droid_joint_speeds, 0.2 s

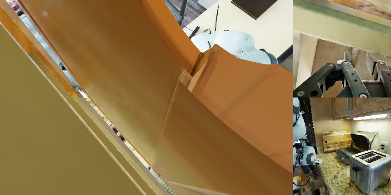R joints 57 37 -7 -140 -8 181 45, 293 345 140, 7 0 -100, -23 97 -2, 33. Camera 705 218 1484, -25 -25 -93, -72 70 0

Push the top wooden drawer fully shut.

[-0.29, -0.28, 0.20, -0.31, -0.04, 0.22, -0.01, 0.64]
